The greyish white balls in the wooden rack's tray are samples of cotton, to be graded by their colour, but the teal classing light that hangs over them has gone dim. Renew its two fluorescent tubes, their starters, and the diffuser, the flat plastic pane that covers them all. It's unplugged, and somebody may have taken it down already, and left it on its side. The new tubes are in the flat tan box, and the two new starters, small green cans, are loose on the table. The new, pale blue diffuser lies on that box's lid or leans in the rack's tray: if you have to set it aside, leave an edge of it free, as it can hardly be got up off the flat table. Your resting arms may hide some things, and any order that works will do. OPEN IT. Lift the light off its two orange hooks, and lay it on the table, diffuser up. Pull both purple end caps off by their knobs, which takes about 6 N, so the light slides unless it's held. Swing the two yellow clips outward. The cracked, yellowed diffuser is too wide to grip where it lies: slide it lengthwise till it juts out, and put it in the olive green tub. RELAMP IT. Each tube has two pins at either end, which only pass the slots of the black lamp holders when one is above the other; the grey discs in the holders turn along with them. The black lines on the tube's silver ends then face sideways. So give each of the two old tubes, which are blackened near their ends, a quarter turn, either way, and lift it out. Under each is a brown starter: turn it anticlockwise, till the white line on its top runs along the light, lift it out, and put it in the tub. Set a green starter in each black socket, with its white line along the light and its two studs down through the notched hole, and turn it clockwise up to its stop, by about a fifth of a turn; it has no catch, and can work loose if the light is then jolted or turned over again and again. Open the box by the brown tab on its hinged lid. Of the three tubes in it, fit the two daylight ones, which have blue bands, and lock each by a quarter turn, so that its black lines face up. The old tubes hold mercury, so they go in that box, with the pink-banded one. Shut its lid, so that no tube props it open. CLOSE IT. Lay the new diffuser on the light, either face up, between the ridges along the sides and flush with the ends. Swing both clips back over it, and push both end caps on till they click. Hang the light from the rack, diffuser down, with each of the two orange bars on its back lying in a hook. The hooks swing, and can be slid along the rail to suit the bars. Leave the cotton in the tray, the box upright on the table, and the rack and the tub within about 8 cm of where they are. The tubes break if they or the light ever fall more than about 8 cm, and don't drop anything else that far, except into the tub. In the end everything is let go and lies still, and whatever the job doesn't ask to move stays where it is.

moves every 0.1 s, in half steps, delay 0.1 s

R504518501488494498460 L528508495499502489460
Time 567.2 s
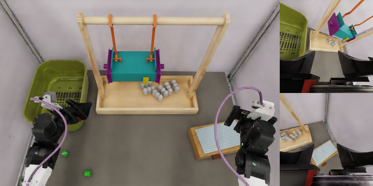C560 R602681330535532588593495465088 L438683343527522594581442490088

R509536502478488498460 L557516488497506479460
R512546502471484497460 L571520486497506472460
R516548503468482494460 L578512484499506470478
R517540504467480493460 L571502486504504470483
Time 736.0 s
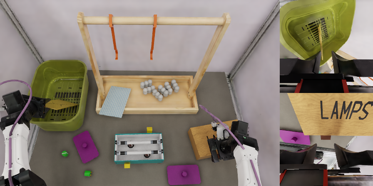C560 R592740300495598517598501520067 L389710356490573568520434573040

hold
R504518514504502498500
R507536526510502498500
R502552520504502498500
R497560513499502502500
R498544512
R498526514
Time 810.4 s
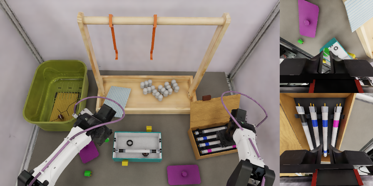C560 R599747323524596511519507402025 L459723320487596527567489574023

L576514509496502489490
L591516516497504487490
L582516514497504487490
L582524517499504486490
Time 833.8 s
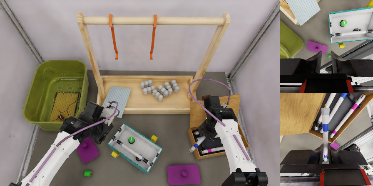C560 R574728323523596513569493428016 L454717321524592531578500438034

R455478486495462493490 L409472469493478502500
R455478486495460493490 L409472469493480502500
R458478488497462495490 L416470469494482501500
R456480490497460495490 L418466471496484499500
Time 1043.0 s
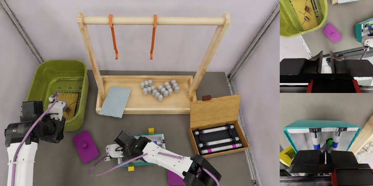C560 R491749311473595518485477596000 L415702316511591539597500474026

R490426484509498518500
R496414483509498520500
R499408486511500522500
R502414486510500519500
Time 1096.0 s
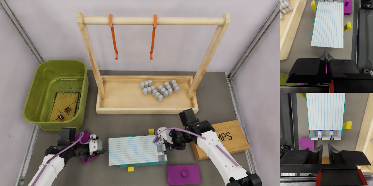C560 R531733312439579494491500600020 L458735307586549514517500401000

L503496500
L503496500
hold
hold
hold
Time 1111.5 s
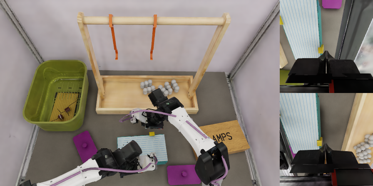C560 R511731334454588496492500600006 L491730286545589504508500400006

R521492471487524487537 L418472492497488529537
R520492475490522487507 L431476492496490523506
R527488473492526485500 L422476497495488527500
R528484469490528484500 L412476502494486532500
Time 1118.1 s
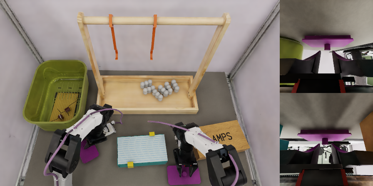C560 R552754283502590455600500504043 L429753320463590478551500414043

R497518503 L496526492
R496508505 L497518495
R496506505 L497516495
R496504505 L498514493
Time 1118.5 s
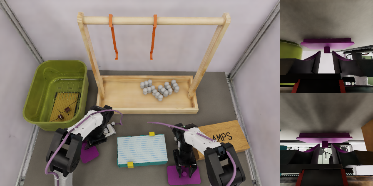C560 R552756283502589455600500504043 L429755320462590478551500414043

R497504503 L496514492
R497504503503500503460 L496512492497500500460
R499502502500500503460 L497510495497500500460
R499502502502498501468 L498506499499500502469
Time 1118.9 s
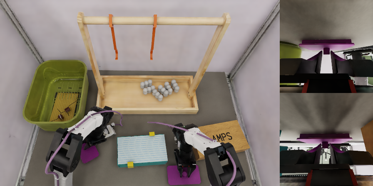C560 R552756283502590456600500504027 L428756319462590477551499414026

R499500502502498501479 L500504500500500500480
R499500502502498501479 L500504500500500500479
R499500502502498501479 L500504500500500500479
R500478497500498500490 L500482497499500502490
R502456494497498500490 L498460493496500502490
R500438497500500500490 L498442496499500502490
R500424503 L500424500
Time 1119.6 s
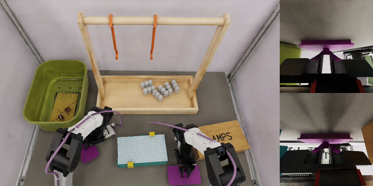C560 R552755282502589455600500504022 L428755318462589476551498414022

R498434506 L502430504
R500452503 L502440504
R501468496 L500452497
R502474494 L498458496
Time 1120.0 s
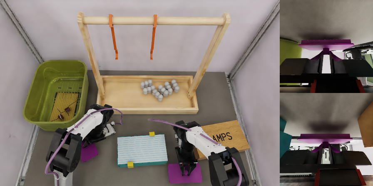C560 R552749284501590457600501504022 L428752319461589475551498414022

R500476497 L500458500
R500478500 L502460501507500498490
R499480502 L500462503507500498490
R499486502 L500472503507500498490
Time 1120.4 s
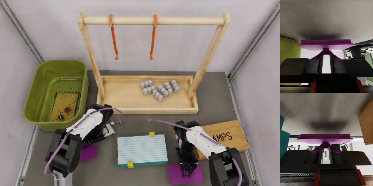C560 R552747283502590455600500504022 L428749318462589475551498414022

R499492502 L502486501
hold
L500506500
L502508501
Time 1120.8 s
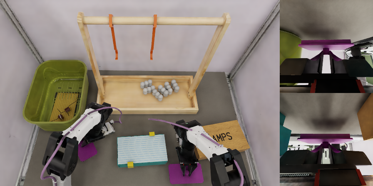C560 R552746283502590456600500504022 L428746319462590477551499414022

L502508501
L502508501
L502506501
L502506501
L502506501
L502506501
L502506501
R505494494509488510490 L516502500503504484490
R510486488516476521490 L531498500508508468490
R514476480524466530490 L542488496516512453490
R516472469529462534490 L550476490519514443490
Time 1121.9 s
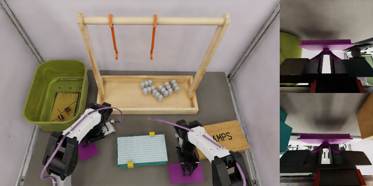C560 R553744283499593462599505511022 L430747319468592479550498413022

R514476467529460537490 L555464491524514437490
R512482473529460537490 L556466495525516435490
R506488484529460537490 L555476494524516434490
R501494493529460537490 L555482491524516434490
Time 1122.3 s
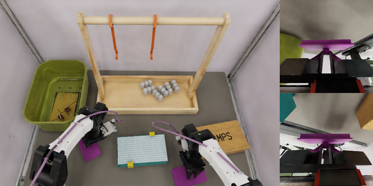C560 R556738279489597477594517530022 L435741317491599492545497411022

R494498501531458538490 L558484493525518432490
R492500506532458540490 L561484496528518432490
R488502511534458541490 L564482498529520431490
R486504517534458541490 L564482501529520431490
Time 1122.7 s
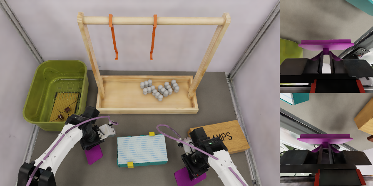C560 R556736279479597488586524546022 L439740313512599499540494409022

R482506522534456541490 L566482502531520432490
R478506526536456541490 L566482505531520432490
R476508532538456542490 L566482505533522432490
R473506535541456542490 L566478505535522430490
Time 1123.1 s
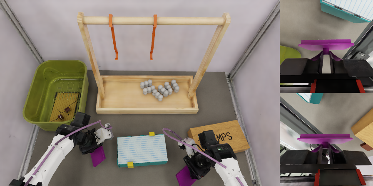C560 R557735281465594497573529562022 L444739311537593507535493406022

R472506539541456542490 L566478508536522431490
R470508543542456540490 L566474508539522431490
R469508544544458541490 L566476511542522431490
R468508548544458541490 L564476511542522431490
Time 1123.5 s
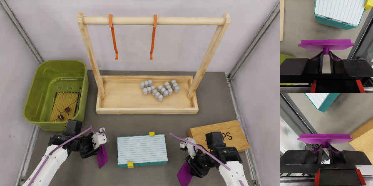C560 R555735286449586505555527579022 L449740308561578514529495404022

R467508553545458543490 L561480511543520432490
R464508559545458543490 L557480513542518434490
R462514562545458543490 L558490499532518446490
R461514566548460542490 L561494486523518457490
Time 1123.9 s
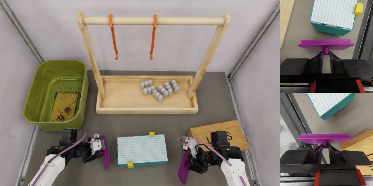C560 R554736293436576509537521590022 L454745306577561519526497403022

R458516572548462542490 L553484489520516467490
R457516574546464541490 L542476496517512473490
R463512557537472533490 L532466506516510477490
R464510553531478531490 L526466506515510479490
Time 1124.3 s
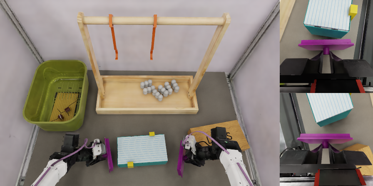C560 R550741301425565507520512597022 L457747305581555519524499403022

R466506550528482529490 L523470501513510482490
R468508548524484528490 L521472499513510482490
R471506544521486525490 L520474498511508483490
R470496540521488522490 L517480496506508487490
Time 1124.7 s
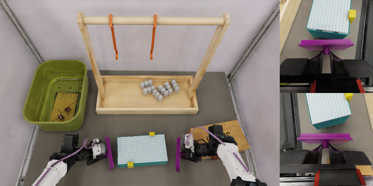C560 R548745305420559505513508599022 L459744306584551520522502402022

R469490537520490519490 L512486495502506491490
R466488532519492518490 L507494498499504494490
R464490527516492518490
R465492526513492519490
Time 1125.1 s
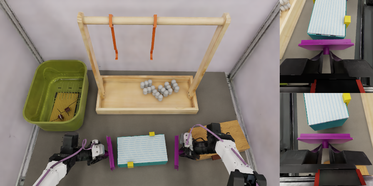C560 R546745308418557505510505599022 L460743305586547519520503402022

R467494524512494517490
R471492523510496516490
R475486521511496515490 L499504502
R479486516508498515490
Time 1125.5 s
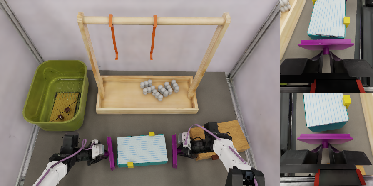C560 R544746309417556504507503600022 L460743305587547518519502402022

R480486515507498514490
R481486513507498514490
R481486513507498514490
R483488512507500514490
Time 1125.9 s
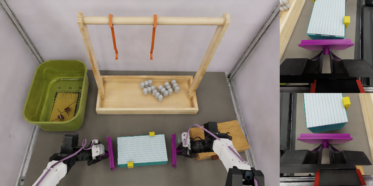C560 R543746310416554504506502600022 L460743305587547518519502402022

R488490508504500511490
R492492504502500507490
R496498499
hold
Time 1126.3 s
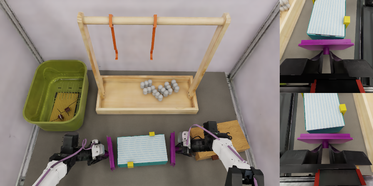C560 R541744311414550505506500600022 L460743305587547518519502402022

hold
hold
hold
hold
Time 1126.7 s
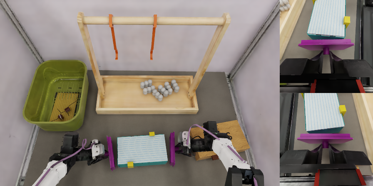C560 R541744311413550505506500600022 L460743305587547518519502402022

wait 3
R498502499 L503502500
R496502499500498500490 L506502499499502502490
R493502499501496498490 L509504502
R493502499 L510502503497504500490
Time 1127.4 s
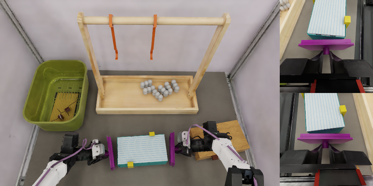C560 R541744311413550505506500600022 L460743305586548518519502402022

R489500501501494498490 L513502503497506500490
R485500503501492498490 L519498505498508499490
R481500505501490498490 L522498502498508499490
R481498507501490498490 L523500501498510499490
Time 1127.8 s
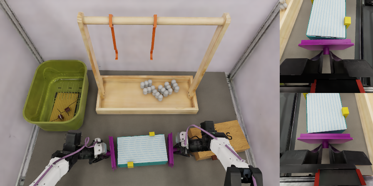C560 R538744310413550501502501600022 L463743306586548514516500401022

R481498507504490498490 L522500502498508499490
R484498507504490498490 L522498505500508500490
R489498507504494498490 L515498504500506500490
R495498506 L509496505
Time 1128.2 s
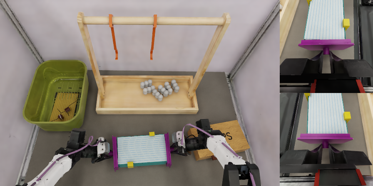C560 R535744310413550497497501600022 L465744306586549509512498401022

R495500506 L509498508
R494500511503496500490 L509498508
R491502514 L509500510503504497490
R492504516 L510498513
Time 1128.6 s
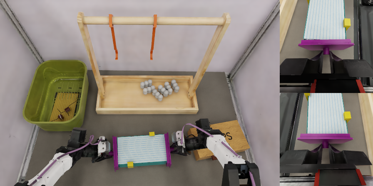C560 R535745311413550496496502600022 L466745306586550508512496401022

R492502516503496500490 L510498516503502497490
R492500516 L508496515
R491502514503496500490 L510500513501502496490
R490506509502496501490 L511504509500502497490
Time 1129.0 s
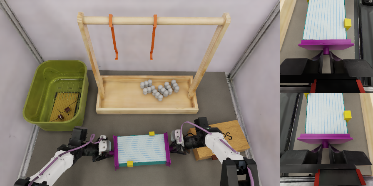C560 R535746312414550495496503600022 L466745307586550507511495401022

R488510505500494500490 L512508505497504497490
R487514503497494500490 L513510503
R484512500499494502490 L516508500
R480512499500492500490 L518506500500506497490
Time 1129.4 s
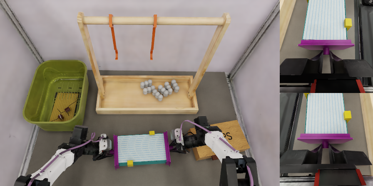C560 R535746313414550494495504600022 L466746308586550506511494401022

R478510498502492501490 L521504499501508498490
R476508498502490501490 L524502499501508498490
R477508496502492501490 L523500498503508497490
R478508498500492503490 L523500498503508497490
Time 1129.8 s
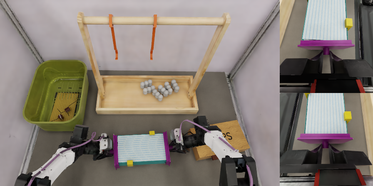C560 R534746313414551493494503600022 L466746308586551506511493401022

R480508496500494503490 L523500498504508495490
R480508496500494503490 L523500498504508495490
R480508496500494503490 L523500498504508495490
R480508496500494503490 L523500498504508495490
R480508496500494503490 L523500498504508495490
R478508495500494503490 L523500498504508495490
R480508496500494503490 L523500498504508495490
R480508496500494503490 L523500498504508495490
R484506494497496503490 L521500497504508495490
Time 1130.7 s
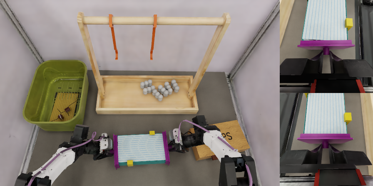C560 R533746313414551493492501600022 L466746309586551506511493401022

R488504493496496502490 L521500497504508495490
R491504492 L521500497504508495490
R491504492 L521500497504508495490
R492502494 L521500497504508495490
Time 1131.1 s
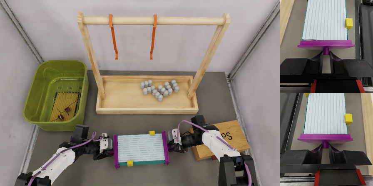C560 R532746313414551492492502600022 L466746309586551506511493401022

R494502492 L521500497504508495490
R494502492 L521500497504508495490
R495502493 L521500497504508495490
R495502493 L521500497504508495490
R495502493 L521500497504508495490
R494502495 L521500497504508495490
R494502495 L521500497504508495490
R494502495 L521500497504508495490
R494502495 L521500497504508495490
R495502493 L521500497504508495490
R495502493 L508500496503504503490
R495502493 L498502496505502507490
R495502493 L493502496504500511490
R494502495 L486496498508498512490
R494502495 L480490502510498513490
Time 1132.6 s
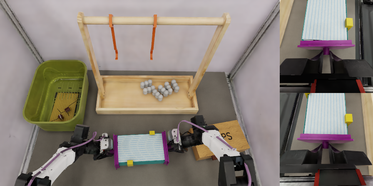C560 R532747313414551492491502600022 L466746308585553506511493401022

R497502495 L486488504509498510490
R501502493 L492488509509500505490
R504500495 L499492507507502501490
R507500495 L501494508507502498490
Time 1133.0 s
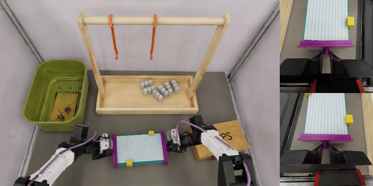C560 R531747313414550491490501599022 L465746309582556507512496401022

R507500495 L502494507507502498490
R505500494 L502494507506502499490
R505500494 L502494507506502499490
R504500495 L502494507506502499490
R504500495 L502494507506502499490
R504500495 L502494507
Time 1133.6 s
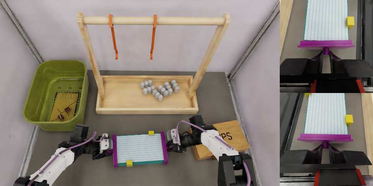C560 R531747313414550491490501599022 L465745309582556507511496401022

R504500495 L502494507
R504500495 L501496506
R504500495 L501496506
R504500495 L502496504
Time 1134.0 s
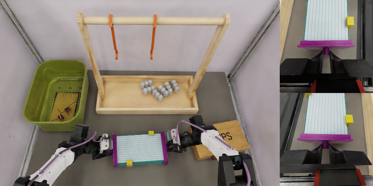C560 R531747313414550491490501599022 L465745309582556507510498401022

R504500495 L502496504
R504500495 L502496504
R504502495 L502496504
R503502497 L500498503
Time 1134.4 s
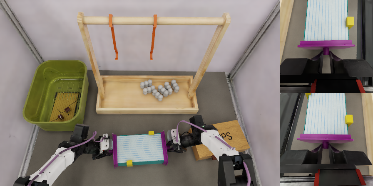C560 R531747313414550490490502599022 L465745309582556507510498401022

hold
hold
L500498503
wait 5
L504498501503502497490
L509498502504504495490
L512500502502506494490
L514500502502508494490
L520500501502508491490
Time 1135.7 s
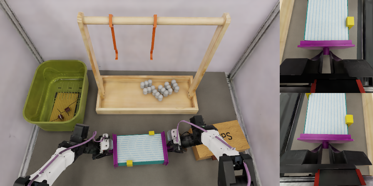C560 R531747313414550490490502599022 L465745309582556507510498400022

L523498504502508491490
R496500502500502500490 L523498504504508493490
R491500505502502501490 L525498505504508493490
R488500505 L523500504502506494490
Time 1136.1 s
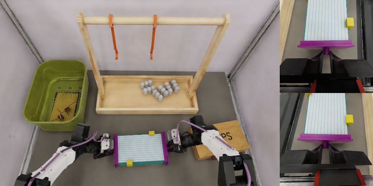C560 R531747313414550491490502600022 L467745310584554506508498400022

R482500506505502504490 L522500502
R479500506505502504490 L524500502
R476502506506500505490 L524500499
R473502504505498507490 L525500498
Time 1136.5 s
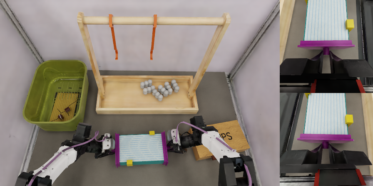C560 R531747313414551492492502600022 L468746310584553505506499400022

R470502501505496507490 L528500495
R470500501504496508490 L525500495
R472500503505496509490 L525500495
R470500501505494509490 L524500494498504496490
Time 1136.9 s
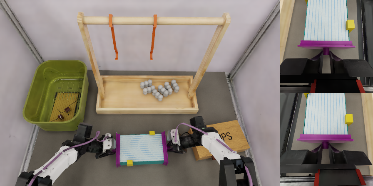C560 R531747313415552493494502600022 L469746310584554505507499400022

R470500501505494509490 L524500494498504496490
R470500501505494509490 L524500494499504494490
R470500501505494509490 L524500494499504494490
R470500501505494509490 L524500494498504496490
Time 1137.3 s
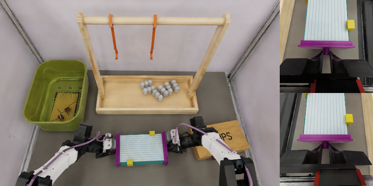C560 R531747313415552494494502600022 L469746310584554505507499400022

R470500501504494511490 L524500494498504496490
R470500501504494511490 L524500494499504494490
R470500501504494511490 L524500494499504494490
R470500501504494511490 L524500494499504494490
R470500501504494511490 L524500494498504496490
R470500501504494511490 L524500494499504494490
R470500501504494511490 L524500494499504494490
R470500501504494511490 L524498494499504494490
R481500497504492511490 L514500493498504496490
R492500494505492509490 L505500494498506496490
R500500500505492509490 L498500499499504494490
R506502502504496511490 L492500504
R505500504504496511490 L494500501
